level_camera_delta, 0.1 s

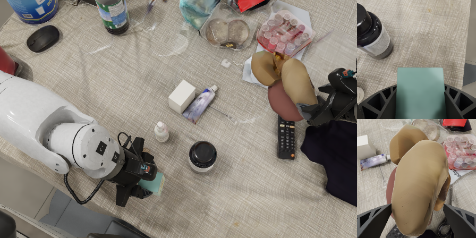R 306 758 301, -34 82 46, 81 0 59, 67. L -63 836 127, 45 89 -11, -23 -1 -97, 45. Camera 951, 0 95 32, 100 0 0

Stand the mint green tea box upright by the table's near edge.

R500500500500500500459 L487542473502517500496
